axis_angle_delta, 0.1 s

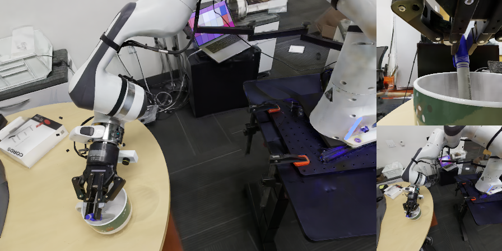R 677 179 128, 16 91 -37, 98 -17 -1, 18. Camera 421 454 645, 1 -71 -70, -99 9 -11

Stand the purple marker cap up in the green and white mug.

position: 0.1 -0.2 -1.1; rotation: -0.97 0.07 0.24 2.5; gripper: 0.0
